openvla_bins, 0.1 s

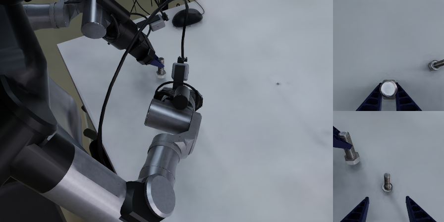R 46 -54 1258, 9 -33 94, 99 8 -7, 49. L -17 -148 1341, 65 37 66, 31 66 -68, 19. Camera 1038, 0 -61 -79

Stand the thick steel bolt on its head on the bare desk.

129 127 131 128 128 128 123 128 127 130 134 128 128 0
